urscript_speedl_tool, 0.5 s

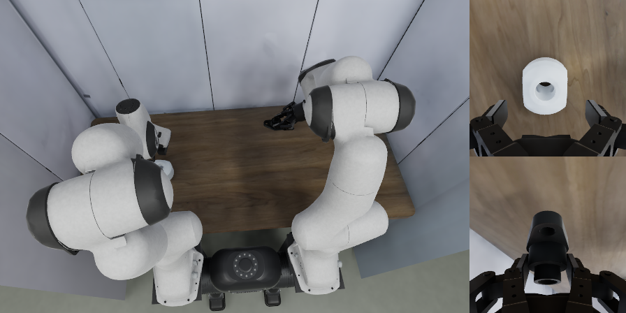R 170 1012 729, -69 71 15, -20 1 -98, 40. L -320 966 519, -1 100 0, -11 0 -99, 85. Camera 1110, -1 88 48, 100 2 0

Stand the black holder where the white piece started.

speedl(in_tool([0.056, -0.078, -0.024, 0.03, -0.01, 0.04]), a=5) # right
rq_move(254) # right
speedl(in_tool([0.000, 0.000, 0.000, 0.00, 0.00, 0.00]), a=5) # left
rq_move(0) # left
